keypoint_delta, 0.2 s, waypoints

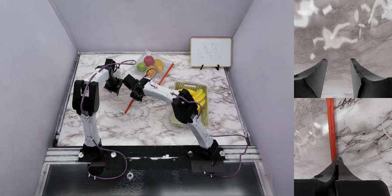R -59 912 514, -2 88 47, 87 25 -43, 0. L -210 930 566, 15 97 21, 90 -4 -44, 41. Camera 951, 1 87 49, 100 -1 0

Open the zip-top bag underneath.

R508515497505500499505499499 L500509506502500500502500499
